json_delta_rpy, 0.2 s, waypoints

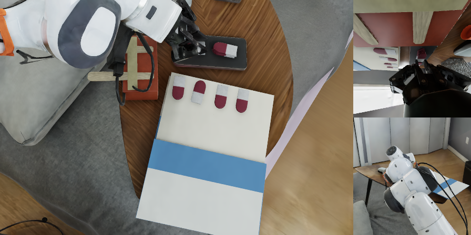R 637 -513 13, 9 -63 -78, 99 13 1, 25. Camera 299 -480 629, 27 0 -96, 10 -99 3

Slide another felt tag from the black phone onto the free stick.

{"arm": {"position": {"x": -1.7, "y": 0.1, "z": 28.7}, "rotation": {"roll": -0.1, "pitch": 0.3, "yaw": -0.4}, "grip": 0.00}}
